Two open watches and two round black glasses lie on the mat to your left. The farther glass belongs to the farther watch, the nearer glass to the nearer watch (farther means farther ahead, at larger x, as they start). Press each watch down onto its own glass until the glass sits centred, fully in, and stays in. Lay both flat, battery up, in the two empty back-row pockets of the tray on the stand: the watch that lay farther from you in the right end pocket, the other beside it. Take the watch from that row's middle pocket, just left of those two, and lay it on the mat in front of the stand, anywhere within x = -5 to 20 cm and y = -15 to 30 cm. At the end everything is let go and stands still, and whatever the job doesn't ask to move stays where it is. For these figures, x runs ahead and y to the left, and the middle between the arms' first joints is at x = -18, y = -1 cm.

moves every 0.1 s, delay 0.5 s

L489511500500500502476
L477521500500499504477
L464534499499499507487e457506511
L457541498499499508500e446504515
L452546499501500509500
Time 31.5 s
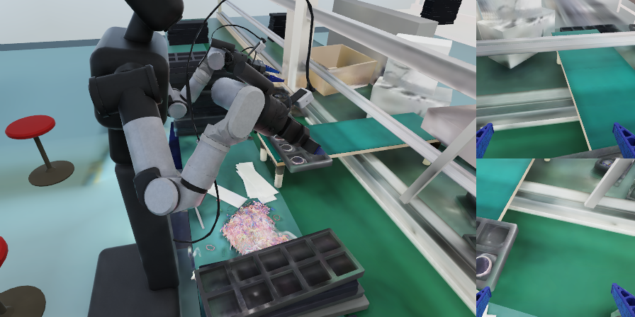C536 R551611423573557538547498412104e464614375 L549611557597525505506499400103e435635545

L451546497500500509500
L451545499499499509500
L452545498499499509500e441487502
L450544498499499509500e439481504
L448544497500499509500
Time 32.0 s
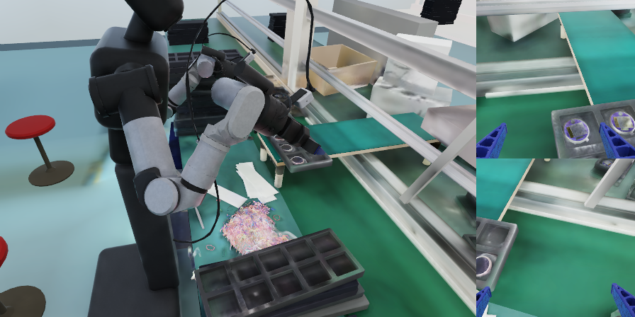C536 R551611423573557538547498412104e464614375 L534626558594534507508499400081e417637548

L445539496499499508500
L443535495499499508500e444467488
L440530494499499507500e444458487
L438526492499499507500
L437522491499498506500
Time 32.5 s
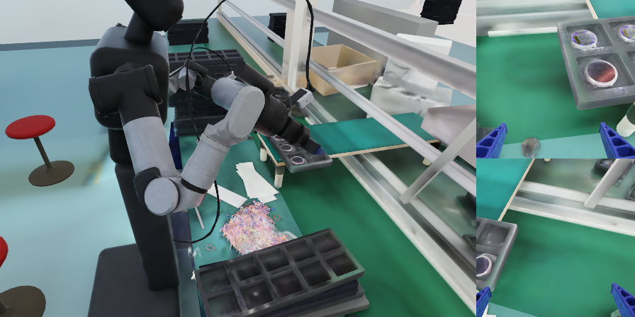C536 R551611423573557538547498412104e464614375 L512646558588547508509499400081e390634547

L437518491499498505500
L445515492499499505500
L454514493499499505500
L466511495499499503500
L473509496499500503500
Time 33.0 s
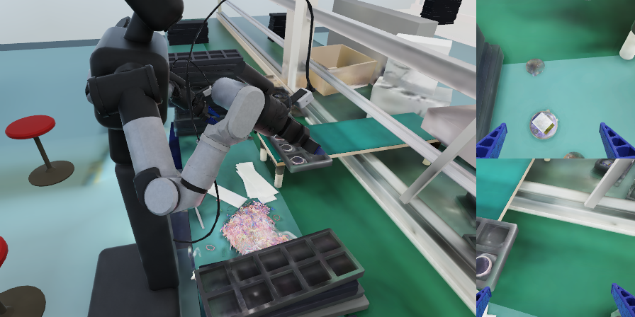C536 R551611423573557538547498412104e464614375 L480664556581558509512500401081e361614539

L485505497
L495502498
hold
hold
hold
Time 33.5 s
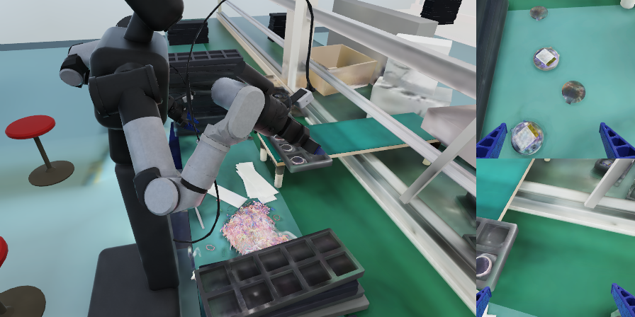C536 R551611423573557538547498412104e464614375 L457670553577563510514499401081e348592533

L498514506500494501478
L497527512500489502478
L496534514499487503488
L496533514499487503500
L496528512499489502500
L497523510499491502500
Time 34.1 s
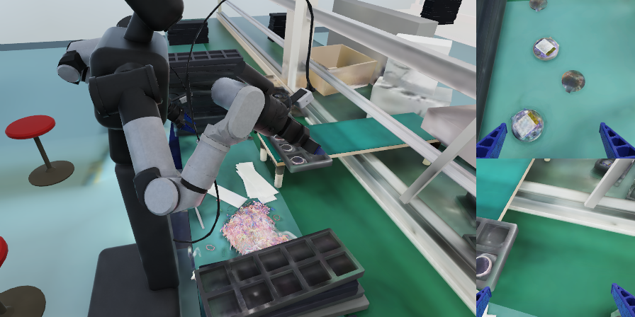C536 R551611423573557538547498412104e464614375 L454672553576564511515499401076e348590532

L498512506500495501500
L500503502e500501504
Le497498508
hold
hold
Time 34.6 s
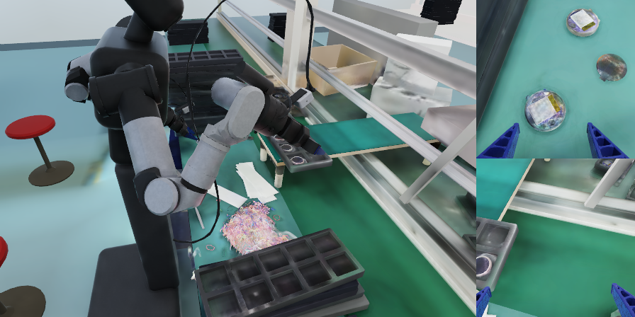C536 R551611423573557538547498412104e464614375 L453686559569568525535499406059e353603519

hold
hold
hold
hold
L505504503
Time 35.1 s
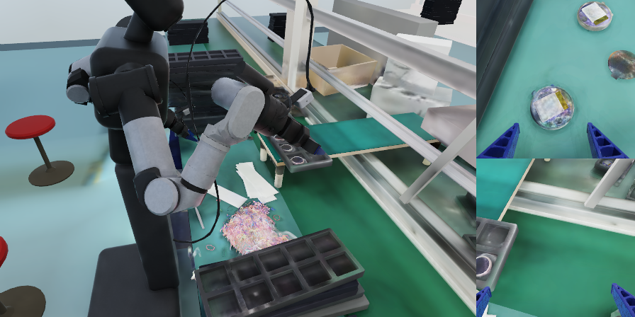C536 R551611423573557538547498412104e464614375 L452688560568568527538500407059e354604518

L510507505
L510507507
L506505505e502506512
L503505503e500504513
L503506500
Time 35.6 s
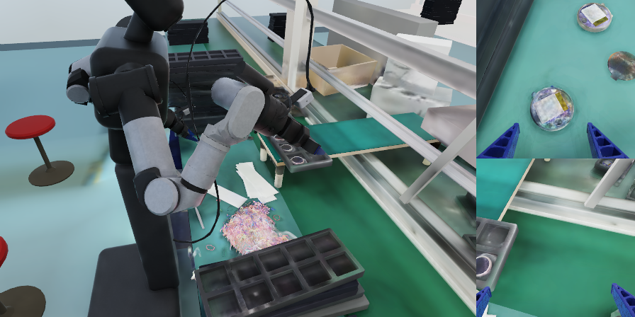C536 R551611423573557538547498412104e464614375 L453688561568568527538499407059e354605519

L504506501
L503505502
L501506502
L499508501e501502509
L499506501e500501510
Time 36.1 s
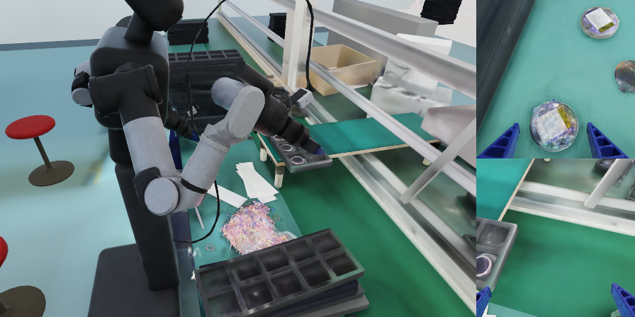C536 R551611423573557538547498412104e464614375 L456691563568568528538500407059e356609523

L500503499
hold
hold
hold
L499501500500501501460
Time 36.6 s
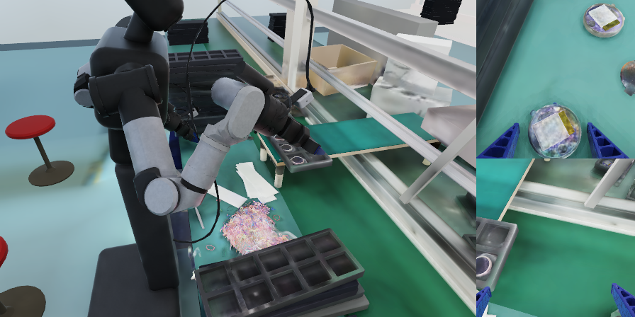C536 R551611423573557538547498412104e464614375 L458694563568568528538500408059e357611525

L500500500500501501460
L500500500500500500460
L500500499500500500460
L500500500500500500460
L499500500500500500460
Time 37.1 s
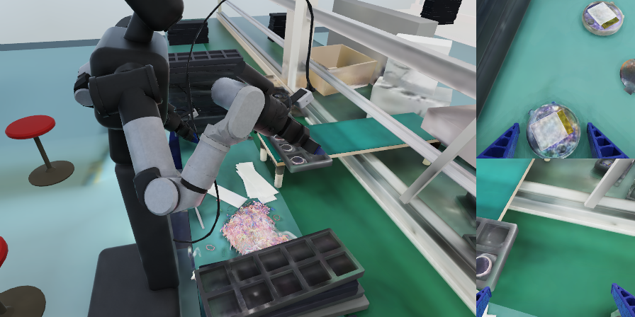C536 R551611423573557538547498412104e464614375 L458694563568568527537500407053e357611526

L500494500
L500488500
L504481496
L506479492
L516487479
L523497469e511513483
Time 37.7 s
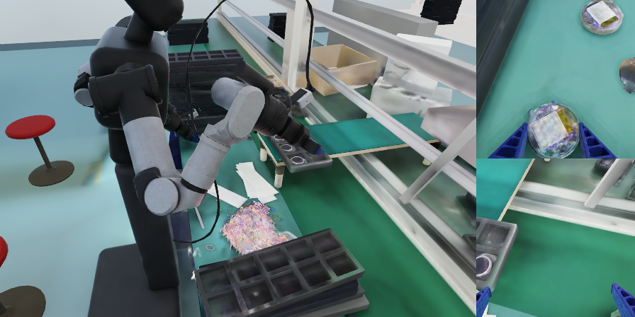C536 R551611423573557538547498412104e464614375 L458694563568568527537500407045e357611526

L524501467e512514487
L521501471
L516501478
L513501482
L506501491e503505504
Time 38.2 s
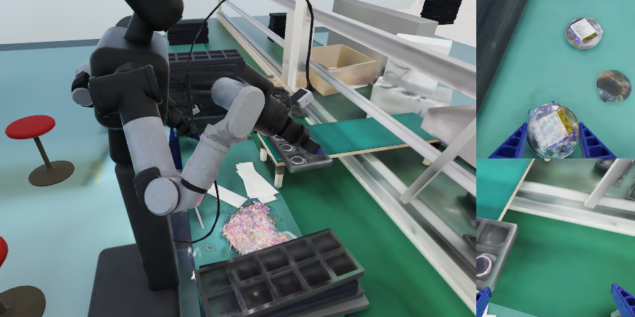C536 R551611423573557538547498412104e464614375 L461688558567568528537501407045e357610522

L502501496e499502510
L500501500
hold
hold
hold
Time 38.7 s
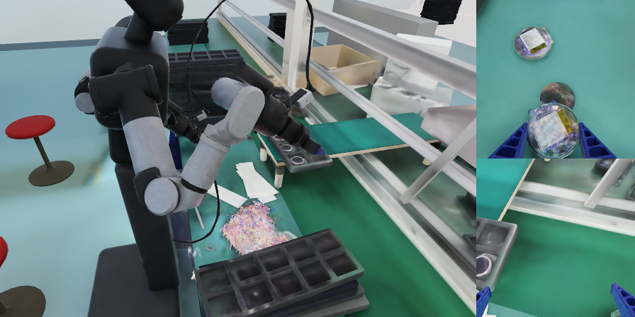C536 R551611423573557538547498412104e464614375 L469688546568568527538499407045e362615515

L510501504
L518501507
L516500507
L511501506e507511525
L511503505e507511530
L509501502
L504504500
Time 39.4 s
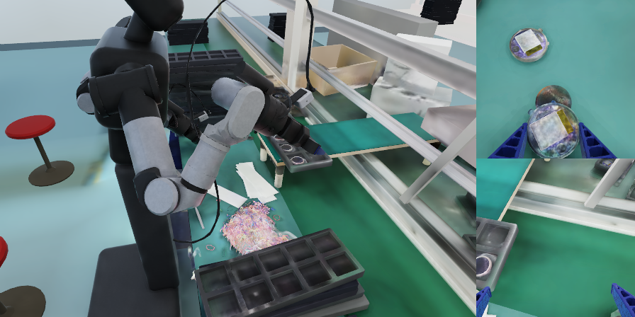C536 R551611423573557538547498412104e464614375 L471689546568568527537500407045e363617518

L501508500e502502515
L501508500e503503519
L501507499
L501506499
L501506500
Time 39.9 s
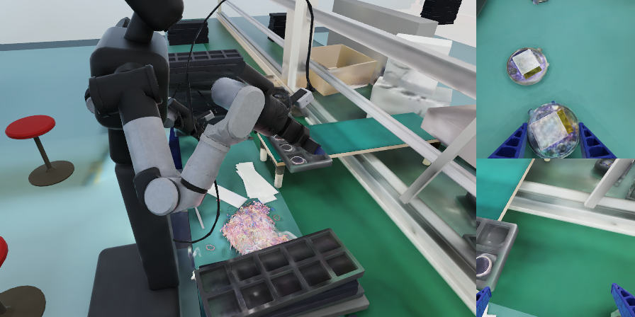C536 R551611423573557538547498412104e464614375 L477690548568568527537500407045e367623527

L501507500e503502512
L500505500e502501515
L500502499
L499502499
L499502499
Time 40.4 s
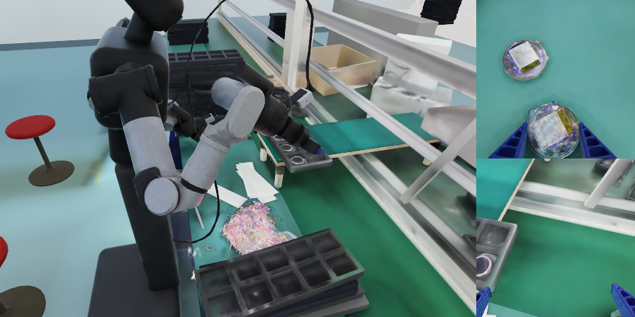C536 R551611423573557538547498412104e464614375 L477693548568568527537500407045e368623532

L499502499
L499502499
L499501499
L499501499
L499502499
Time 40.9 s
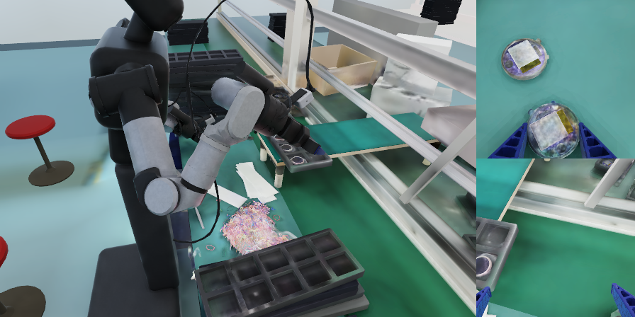C536 R551611423573557538547498412104e464614375 L478694549568568527537500407045e369623536

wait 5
L499494498
L499487498
L500480492500506500490
L501477486500512499490e493489528
L500477480500516499490e493485534
L499477476500518500490
L499480479500515500490
L500483484500512499490
L502489491500506499490
L503494496
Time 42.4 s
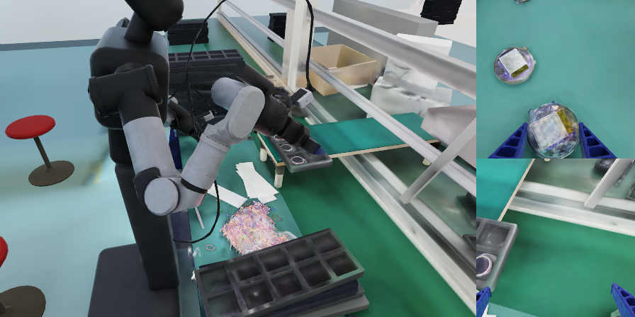C536 R551611423573557538547498412104e464614375 L477689546570568521530500404045e367621541

L502497498
L501497499
L502497500
L502498500
hold
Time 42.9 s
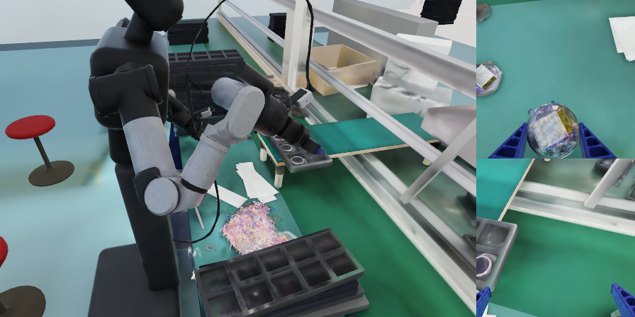C536 R551611423573557538547498412104e464614375 L476681537572569505507500400045e366615554

hold
hold
L511489499500501498490
L522479498
L536468498500501496490
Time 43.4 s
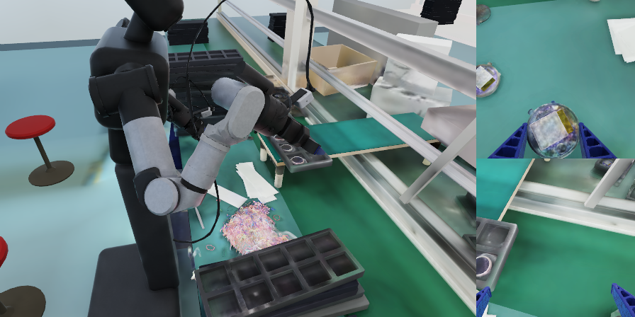C536 R551611423573557538547498412104e464614375 L476681537573569505507500400045e367616554

L545461497500501494490
L551458496500501494490
L553459496500501494490
L553457495500502494490
L550457495501502495490
L550462487501504497490
L551468478500506498490
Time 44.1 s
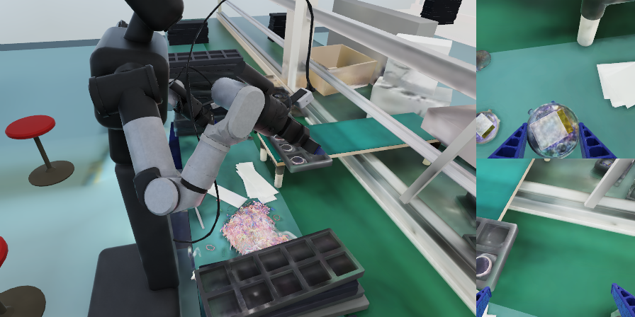C536 R551611423573557538547498412104e464614375 L491668535576565504506500400045e380624557

L552481470500509501490
L551493465501510503490
L551500463501511504490e559491484
L550503461501512505490
L550502463501511504490
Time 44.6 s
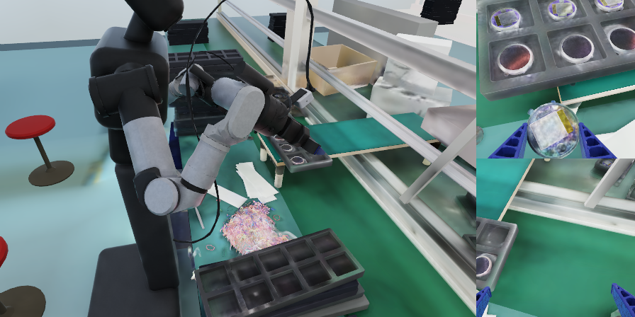C536 R551611423573557538547498412104e464614375 L516648530580559500500500400045e412634558

L549502463501511504490
L540503469501509504490
L533502475500507503490e535475495
L525503482500505503490e527477500
L520502488501504502490
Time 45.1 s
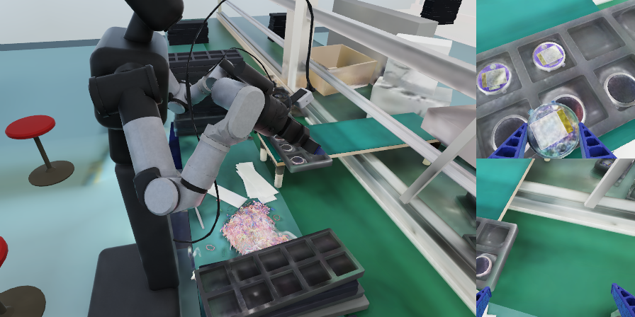C536 R551611423573557538547498412104e464614375 L542645510576564485480500402045e443630551

L510502494
L503502498
L500502500
hold
hold
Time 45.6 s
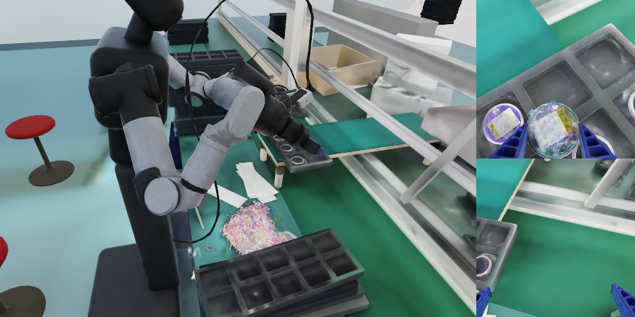C536 R551611423573557538547498412104e464614375 L558645497570567475467499406045e460620546

L510507495
L519511491
L514509494
L511509498e509489500
L512510497e510488502
L510510498
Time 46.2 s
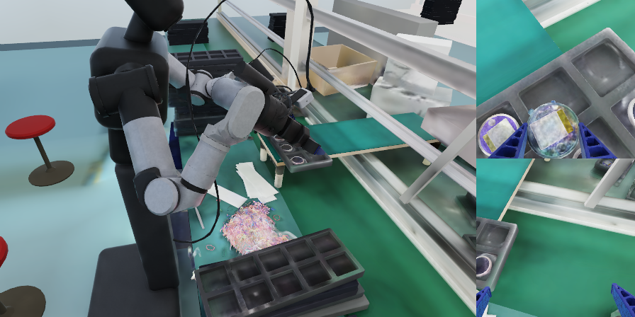C536 R551611423573557538547498412104e464614375 L562646495569568474465499406045e463618545

L505510499
L502510499
L501509500
L500506501e503494506
L500506501e503493508
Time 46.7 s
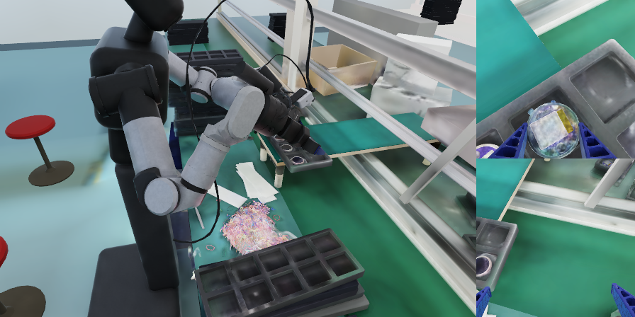C536 R551611423573557538547498412104e464614375 L569651491569568474465499406045e467614542

L500507502
L499507501
L500506502
L500506501
L500504501
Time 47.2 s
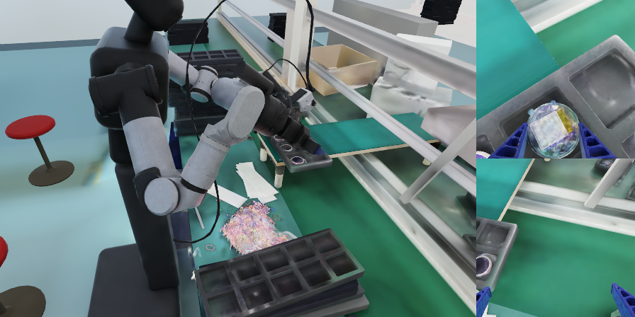C536 R551611423573557538547498412104e464614375 L570654490569568474465499406045e468613542

L500502501e502496503
Le503495503
hold
hold
hold
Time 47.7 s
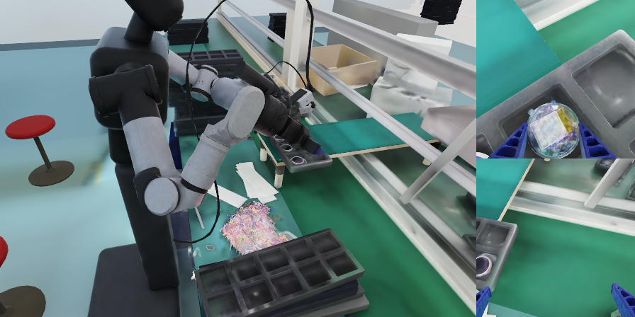C536 R551611423573557538547498412104e464614375 L570657491569568474465499406045e468613543

hold
L500501501500499500514
L500501500500499500507
L500500500501500500505
hold
hold
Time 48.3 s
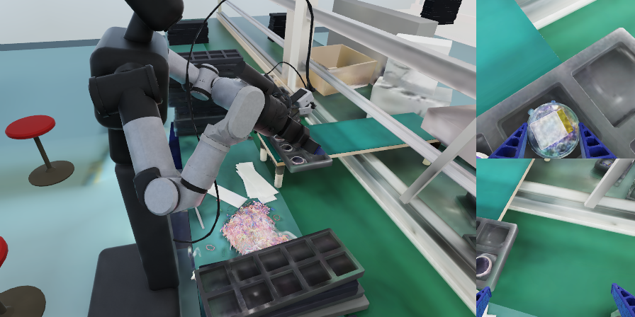C536 R551611423573557538547498412104e464614375 L570657491569568474465499406045e468612544

hold
hold
L500493500
L500486500
L499475501
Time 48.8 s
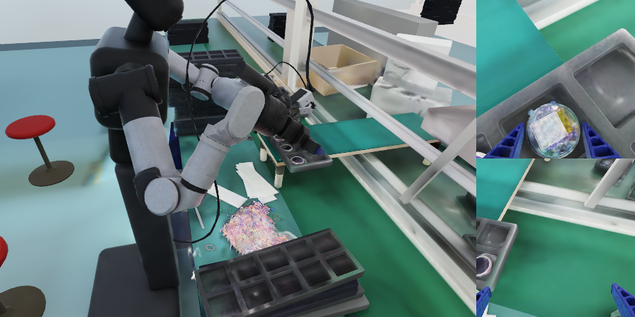C536 R551611423573557538547498412104e464614375 L570657491569568475466500406051e469611544

L499468503
L500478502
L501491500
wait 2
L498499500e499502500
L496498502499502501500e495507499
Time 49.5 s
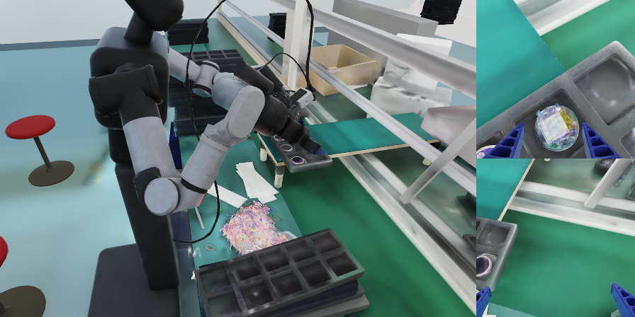C536 R551611423573557538547498412104e464614375 L569648492569568475466500406051e470609545

L494497505499504500500e491514498
L492497511498505500500e486519497
L490499519498505500500e482523496
L489501528498503500500e480524496
L488504534499502500500e479523496
L488507535e480520496
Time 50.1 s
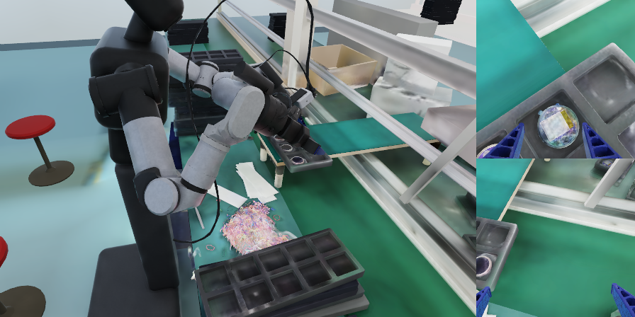C536 R551611423573557538547498412104e464614375 L568647493568568473463500407051e469611545

L489507531e483516496
L492505520500500500500e489510498
L497501509e495504499
hold
hold
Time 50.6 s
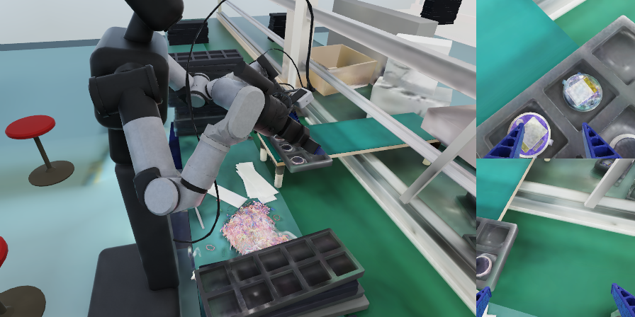C536 R551611423573557538547498412104e464614375 L563648505565568467456500410051e461621544

hold
hold
hold
hold
L507504496
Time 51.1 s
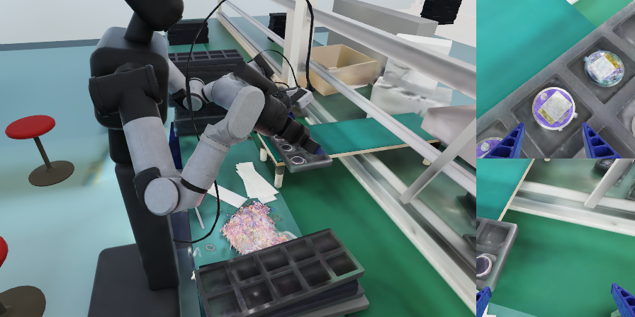C536 R551611423573557538547498412104e464614375 L560650512565568467456499410051e457624543

L513507494
L512507494
L508508496e504493513
L506509496e502493517
L504509499
L502505497
L501505499
L501507498e499498510
L500507499e499497512
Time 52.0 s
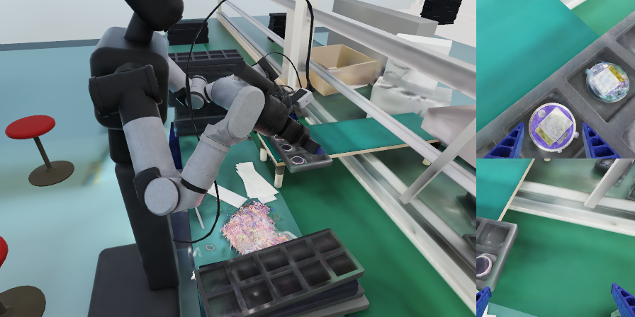C536 R551611423573557538547498412104e464614375 L565653510566568467456499410051e459622543

L500506501
L500505499
L500504499
L500503499
hold
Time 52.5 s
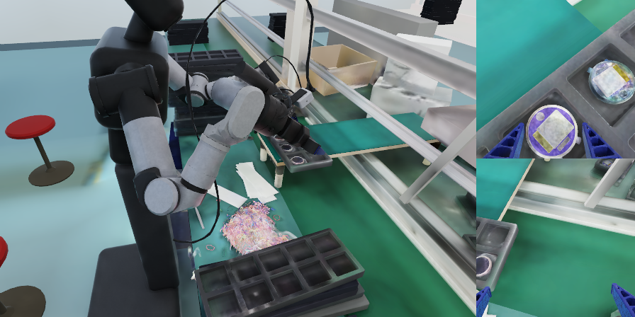C536 R551611423573557538547498412104e464614375 L566656509565568467456499410051e460621546

Le499499505
Le499499505
hold
hold
hold
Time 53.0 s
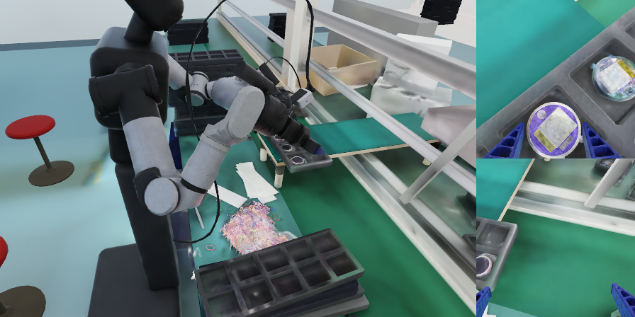C536 R551611423573557538547498412104e464614375 L566657509565568468456500410051e459620548

L500500500500500499460
L500500500500500499460
L499500500500500500460
L499500501500500500460
L500500501500500500460
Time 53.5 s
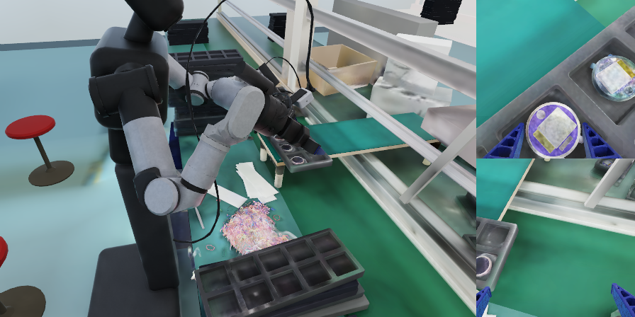C536 R551611423573557538547498412104e464614375 L566657509565568468456500410051e460620548

L500494500
L500488500
L501477499
L501470500
L502479500
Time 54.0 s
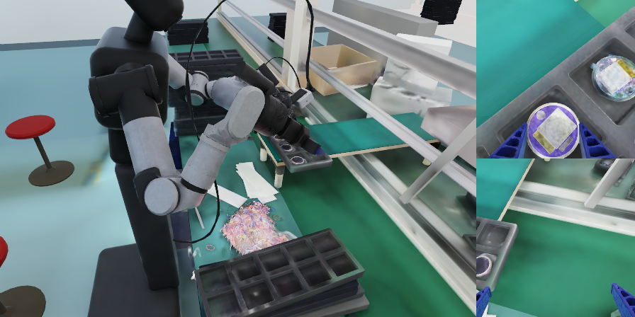C536 R551611423573557538547498412104e464614375 L566657509566568467456500410045e459620549

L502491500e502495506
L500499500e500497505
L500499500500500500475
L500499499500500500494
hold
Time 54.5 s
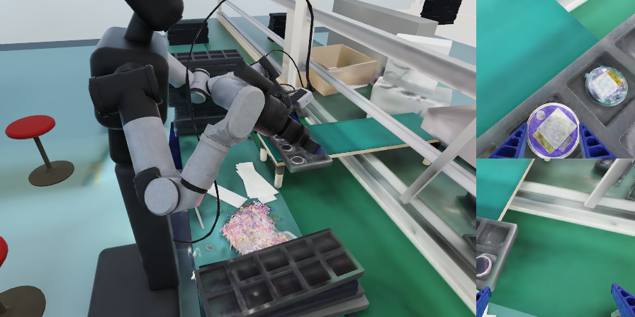C536 R551611423573557538547498412104e464614375 L565651509565568467456500410045e461618549

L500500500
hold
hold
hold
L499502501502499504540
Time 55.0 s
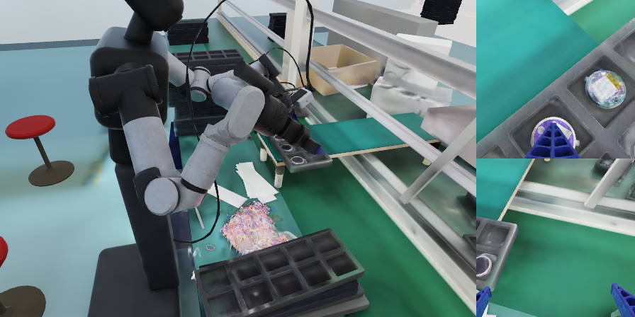C536 R551611423573557538547498412104e464614375 L566649509566568467456500410000e462616551

L498504501503497507540
L498504501504497509539
L497506501504497509519
L498505502504497509506
L498505501504497509500
L499502501502498505500
Le503494503
L499502501e501496505
hold
